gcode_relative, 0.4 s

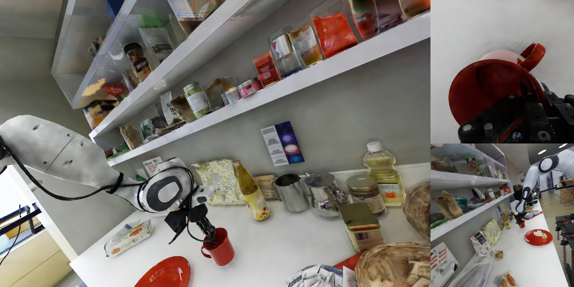R 602 -87 70, -1 -7 -100, 31 95 -7, 6. Camera 292 -592 494, 72 67 -17, 56 -71 -43

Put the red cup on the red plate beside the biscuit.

G91 G1 X-31.7 Y45.8 Z11.7 A-0.1 B0.3 C0.4 S0.4
